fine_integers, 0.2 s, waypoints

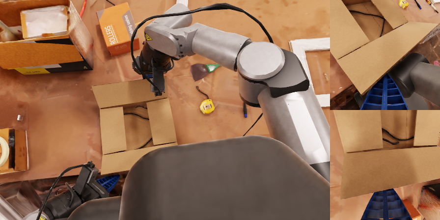R 441 30 109, -9 26 -96, 0 96 27, 0. L 111 175 89, 32 -67 -67, -57 -70 42, 0. Camera 124 9 906, 23 -3 -97, -14 -99 0
44139,3037,10904,187,-30260,-4085,0,11070,17469,8891,23376,-6147,6934,0

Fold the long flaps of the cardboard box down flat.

42214,2968,12090,195,-30265,-4057,0,12738,17516,10682,23375,-6147,6916,0
